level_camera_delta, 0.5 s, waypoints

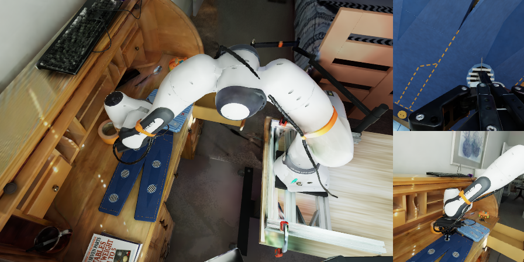R -282 945 510, 1 100 0, -93 1 -37, 0. Camera 1109, 0 85 53, 100 0 0

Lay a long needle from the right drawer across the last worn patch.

R500499501500500500515
